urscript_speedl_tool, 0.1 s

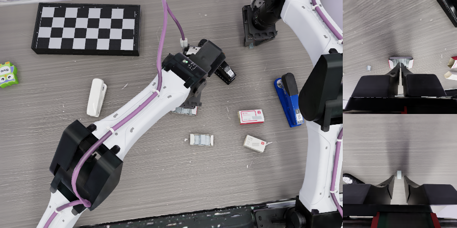R 261 716 438, -3 96 29, 99 0 12, 31. L 49 704 231, 4 96 26, 99 0 -15, 6. Camera 733, 2 96 27, 100 -2 0

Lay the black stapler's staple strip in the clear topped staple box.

speedl(in_tool([0.000, 0.000, 0.000, 0.00, 0.00, 0.00]), a=5) # right
rq_move(169) # right
speedl(in_tool([0.000, 0.000, 0.000, 0.00, 0.00, 0.00]), a=5) # left
rq_move(239) # left
